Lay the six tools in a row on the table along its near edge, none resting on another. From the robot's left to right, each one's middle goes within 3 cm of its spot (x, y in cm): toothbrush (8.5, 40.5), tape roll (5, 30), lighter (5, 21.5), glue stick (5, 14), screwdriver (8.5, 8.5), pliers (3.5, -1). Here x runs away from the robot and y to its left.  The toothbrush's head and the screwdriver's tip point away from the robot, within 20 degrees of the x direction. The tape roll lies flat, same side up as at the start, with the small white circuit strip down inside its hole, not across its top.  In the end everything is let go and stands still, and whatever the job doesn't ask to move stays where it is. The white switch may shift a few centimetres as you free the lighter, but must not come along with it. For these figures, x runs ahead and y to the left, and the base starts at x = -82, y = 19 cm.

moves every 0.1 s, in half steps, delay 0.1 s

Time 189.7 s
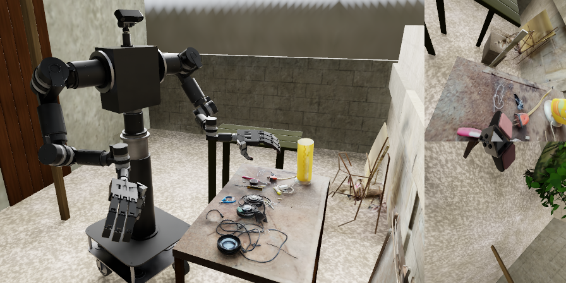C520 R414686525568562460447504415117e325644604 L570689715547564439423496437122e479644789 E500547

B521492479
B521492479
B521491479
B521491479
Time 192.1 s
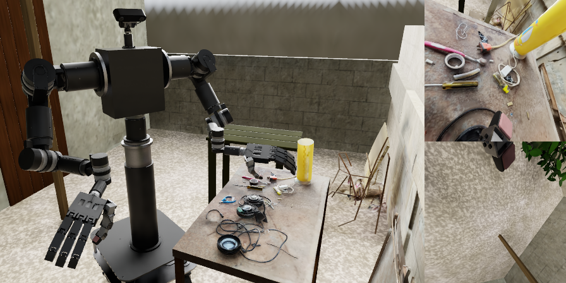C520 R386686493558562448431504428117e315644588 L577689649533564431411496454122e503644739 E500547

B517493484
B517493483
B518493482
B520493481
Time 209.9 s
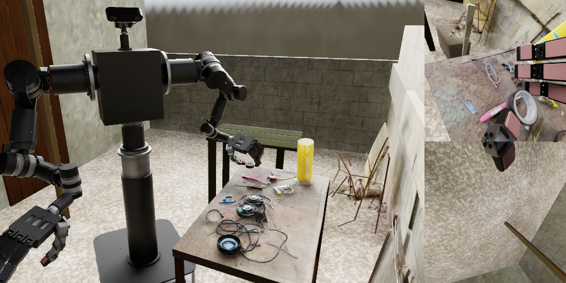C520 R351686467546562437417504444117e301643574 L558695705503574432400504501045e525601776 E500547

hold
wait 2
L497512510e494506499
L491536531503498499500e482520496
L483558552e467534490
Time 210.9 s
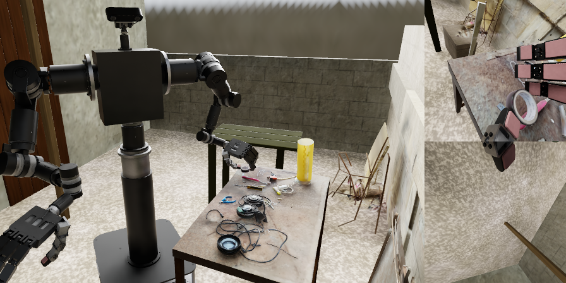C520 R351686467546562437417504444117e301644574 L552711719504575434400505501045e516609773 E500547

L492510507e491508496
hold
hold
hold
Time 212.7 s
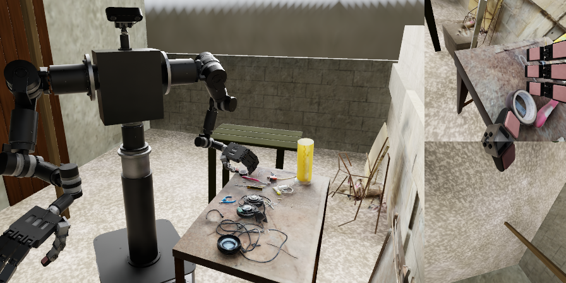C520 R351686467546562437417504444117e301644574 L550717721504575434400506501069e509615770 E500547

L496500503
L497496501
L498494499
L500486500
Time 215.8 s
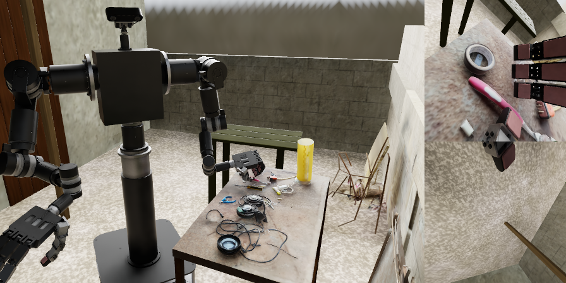C520 R351686467546562437417504444117e301644574 L567717700571559462446512417035e492642728 E500547

L500512500
L500508500
L500506500
L500504500
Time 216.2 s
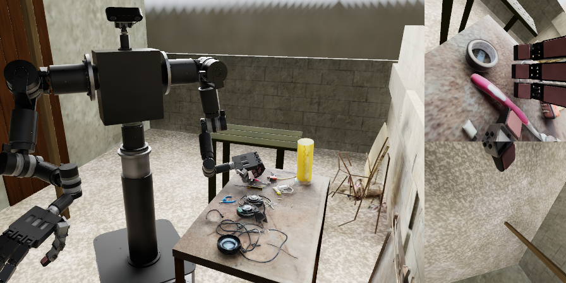C520 R351686467546562437417504444117e301644574 L567719700571559462446512417035e492643726 E500547

L498504499500500500494
L498504499498500499494
L500502500500500500495
L500502500500500500495
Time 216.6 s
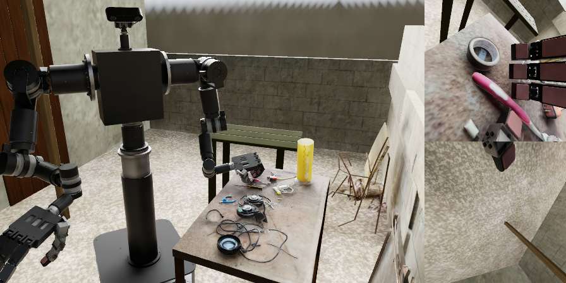C520 R351686467546562437417504444117e301644574 L567720700571559462446511417026e492643725 E500547

L500502500500500500495
L500502500500500500494
L500502500500500500495
L500502500500500500494
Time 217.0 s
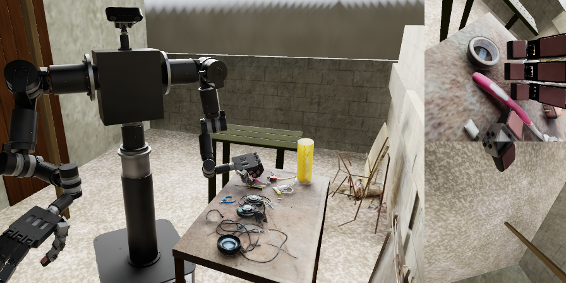C520 R351686467546562437417504444117e301644574 L567720700571559462446511417014e492643725 E500547

hold
hold
L499498502
L500496500
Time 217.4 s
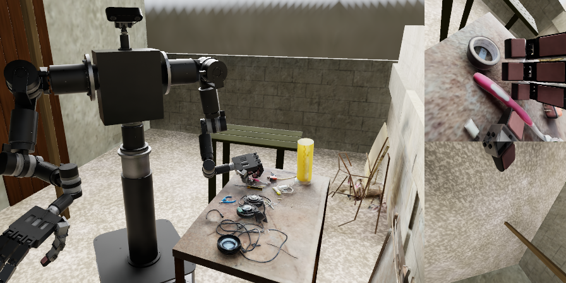C520 R351686467546562437417504444117e301644574 L567720700571559462446511417010e492643725 E500547

L500490500
L500484500
L501476503
L501472503
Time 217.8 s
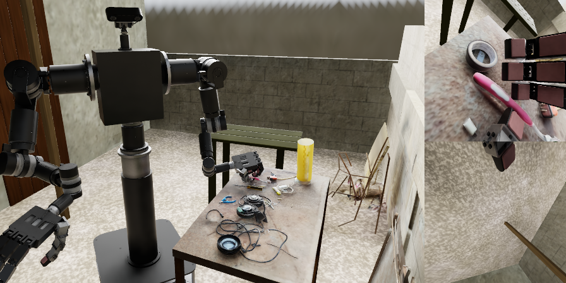C520 R351686467546562437417504444117e301644574 L567717700571559462446511417010e492642728 E500547

L502462519499498502500
L503452535499496502500
L505450554499496502500
L505452567501496503500
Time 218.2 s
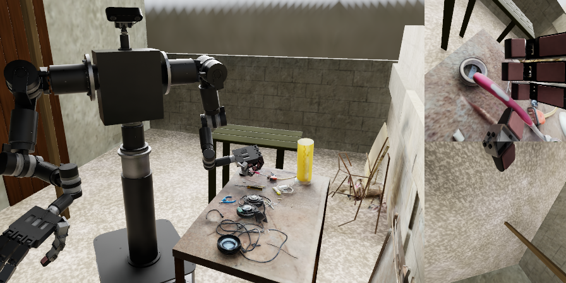C520 R351686467546562437417504444117e301644574 L567708705571560463447510416010e492639737 E500547

L504474542
L502496510
hold
hold
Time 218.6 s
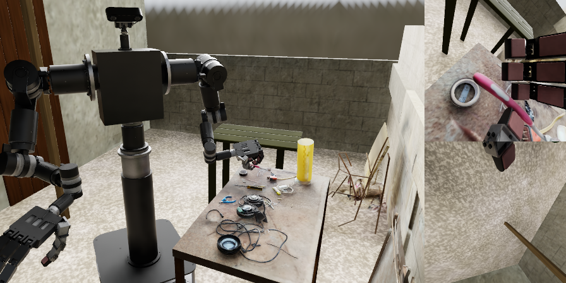C520 R351686467546562437417504444117e301644574 L568703713571561465449511415010e493634746 E500547

hold
L501508516e502496505
L506526561499498502500e505488521
L508542611e506478537
L510540639502496501500e508474542
L508526633503494499500e511476537
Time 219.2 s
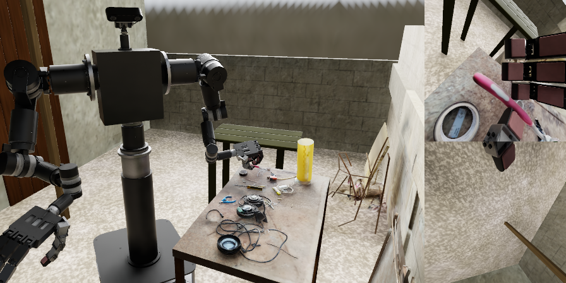C520 R351686467546562437417504444117e301644574 L569710729571560464450509414010e494631750 E500547

L505512589e508484524
L503502535e502494510
L501500507
hold
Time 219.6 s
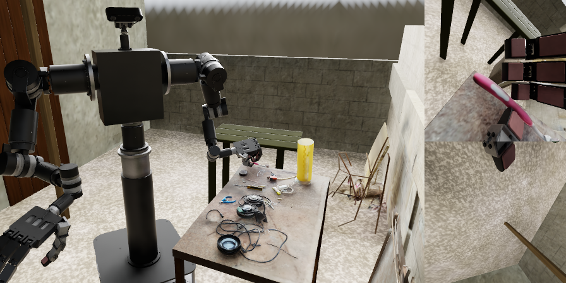C520 R351686467546562437417504444117e301644574 L570712745572561467452510413010e495628755 E500547

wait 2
L500506500
L501512498
L501514498
L500514500
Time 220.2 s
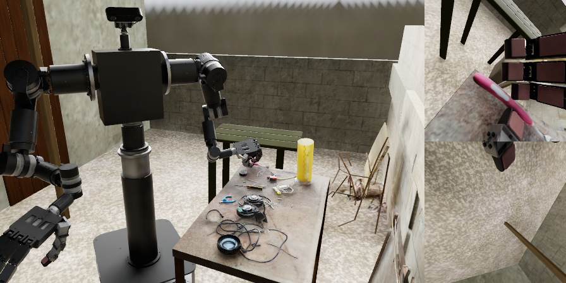C520 R351686467546562437417504444117e301644574 L570714745572560467452510413010e495629754 E500547

L500510500
L500508500
L500506500
L500504500
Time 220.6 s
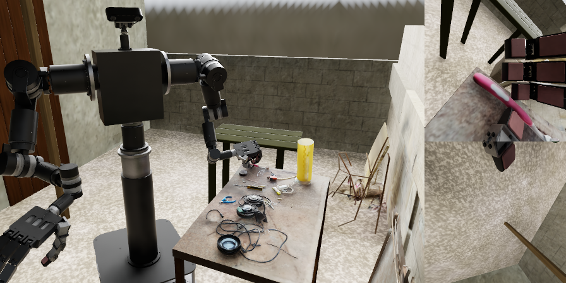C520 R351686467546562437417504444117e301644574 L570716745572560467452510413010e495630752 E500547

L500502500500498500511
L500500500500498500511
hold
hold
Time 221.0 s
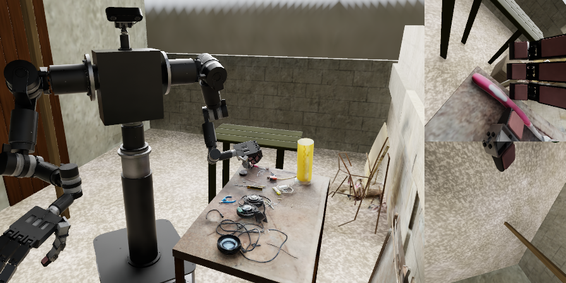C520 R351686467546562437417504444117e301644574 L571716745573560467452510413020e495631752 E500547

hold
hold
L501500498500500500508
L499500497500500500508
L499500497500500500510
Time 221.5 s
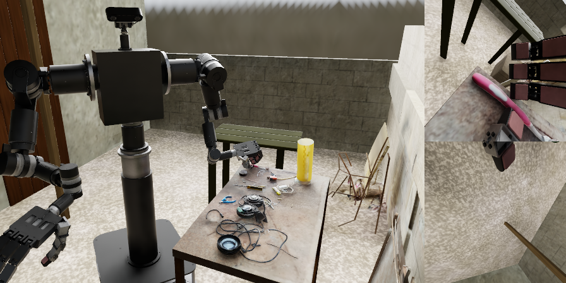C520 R351686467546562437417504444117e301644574 L570716745573560467452510413027e495631752 E500547

L499498497500500500508
L499494497
L500492500
L500486500
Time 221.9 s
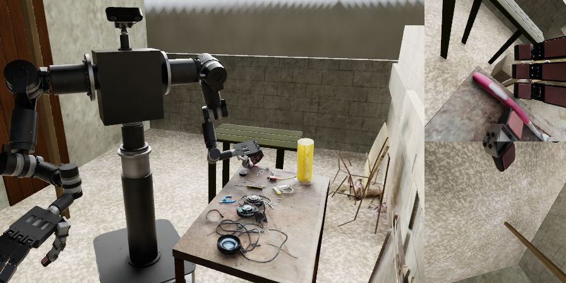C520 R351686467546562437417504444117e301644574 L570715744573561467452510413035e495630753 E500547

L500480500
L500474500500500500509
L500472500500500500509
L497460487495490497496
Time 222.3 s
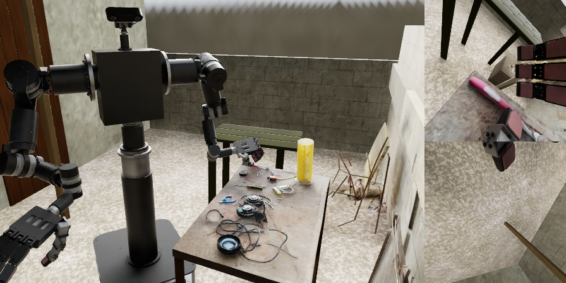C520 R351686467546562437417504444117e301644574 L570711744572561467452510413044e495628755 E500547

L495448473490480493495
L493450456488480492500
L490452444488480492500
L489450432488478492500
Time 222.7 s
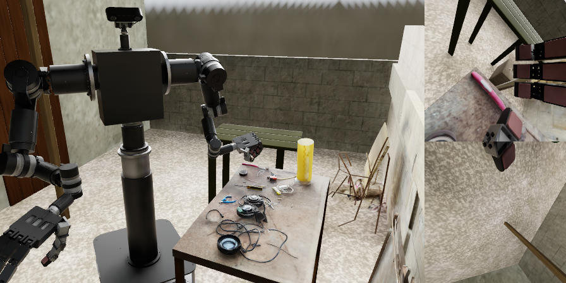C520 R351686467546562437417504444117e301644574 L569700737579555474465506406039e493628754 E500547

L486448424488478492500
L494472454492490494500
L500496487
hold
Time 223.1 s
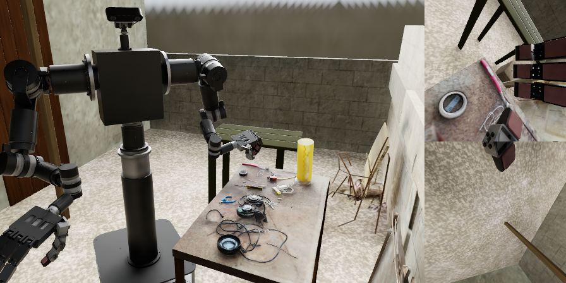C520 R351686467546562437417504444117e301644574 L567692726584550480476502403039e491633746 E500547

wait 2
L500506496500498500500e499504493
L497520483498496499500e498516472
L494538466496492498500e495528446
L491550446496490500500e493538419
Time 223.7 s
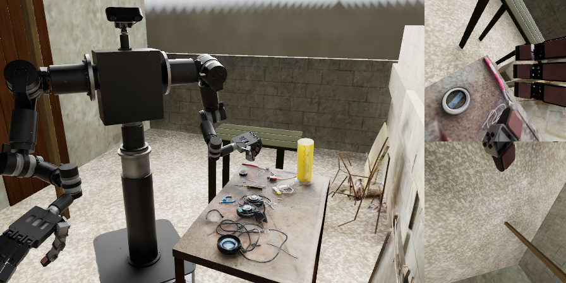C520 R351686467546562437417504444117e301644574 L566695723585549482478501402039e491636741 E500547

L487556427496490500500e494540399
L482558409496492500500e494538381
L479554394496494500500e494530372
L476544386496494500500e496522369
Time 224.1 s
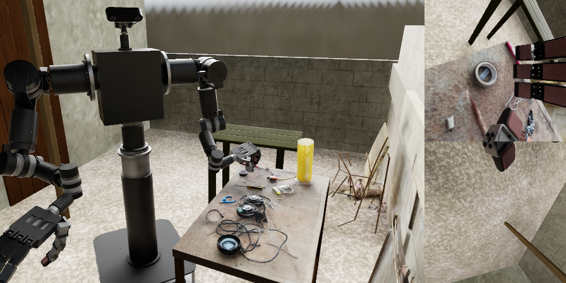C520 R351686466546562437417504444117e301644574 L563707706586548486485498401039e489644719 E500547

L475532383495496502500e497510376
L477520388e497502389
L481512404496502500500e497496407
L485504426e495494433
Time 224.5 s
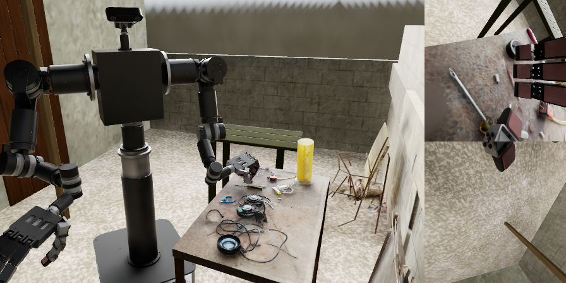C520 R351686466546562437417504444117e301644574 L558714683586548486487495401039e488646694 E500547

L490500457e497494461
L497500483e500498487
hold
hold
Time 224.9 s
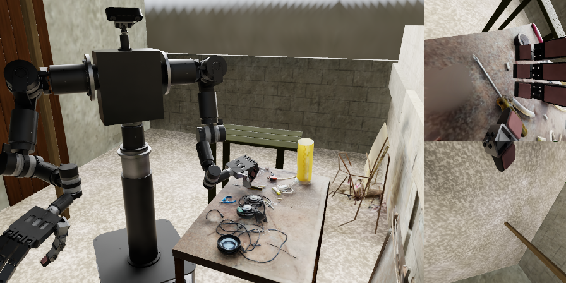C520 R351686467546562437417504444117e301644574 L556714674586548485486494401039e488645685 E500547

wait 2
L499506502
L499512502
L500514500
L500514500
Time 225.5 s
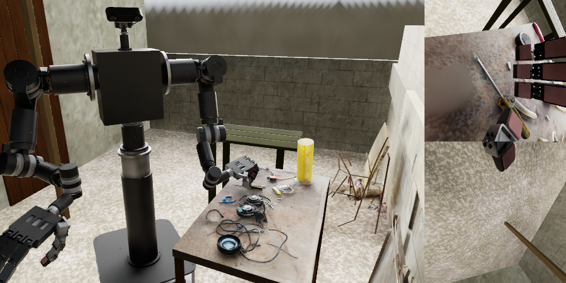C520 R351686467546562437417504444117e301644574 L556716675586548485486494401039e489645683 E500547

L498514499
L498516499
L501512498
L501508498
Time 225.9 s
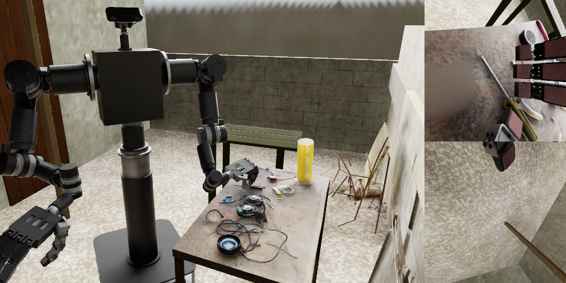C520 R351686467546562437417504444117e301644574 L556719675586548485486494401039e490644680 E500547

L505506498
L513502497500504500500
L518500495500506500500
L518500495500506500500
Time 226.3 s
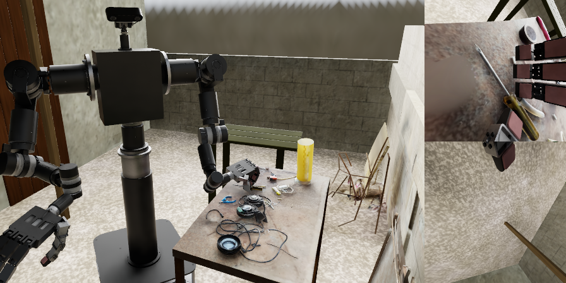C520 R351686467546562437417504444117e301644574 L558720674586548484485494401039e491644679 E500547

L516502495
L514502498500504500500
L508502497500502500494
L502504501500500500494
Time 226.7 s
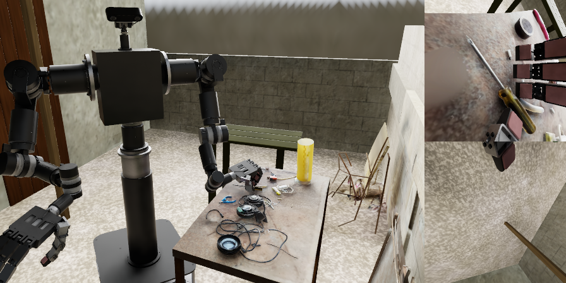C520 R351686467546562437417504444117e301644574 L561720673585548481482494402035e492644680 E500547

L500504500499500502495
L500504500500500500494
L500504500500500500495
L498504499500500500494
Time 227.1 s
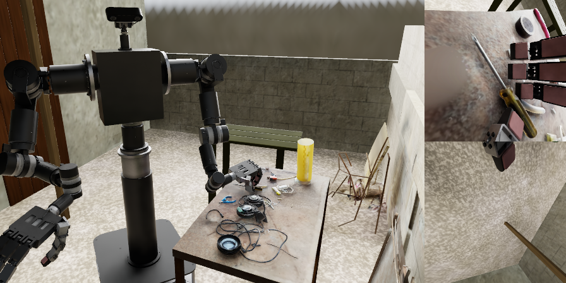C520 R351686467546562437417504444117e301644574 L561721673585548481482494402023e493644679 E500547

L500504500500500500494
L500504500502500501494
hold
L498502499
